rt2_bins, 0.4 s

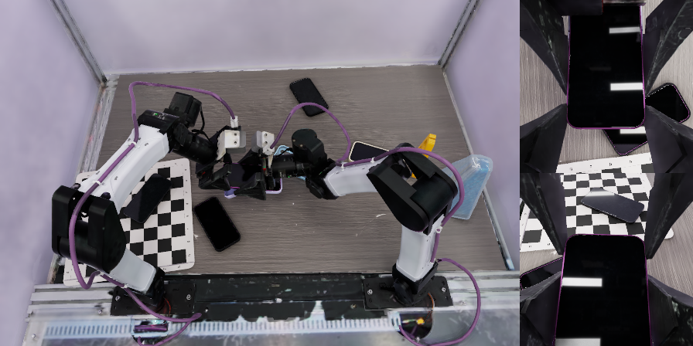R 263 88 127, 0 99 -11, 100 0 0, 75. L 264 112 152, -2 -71 -70, -100 1 2, 71. Camera -202 12 948, 50 3 -86, -2 -100 -4

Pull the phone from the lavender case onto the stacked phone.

0 128 128 128 128 128 128 72 127 127 128 128 128 128 83
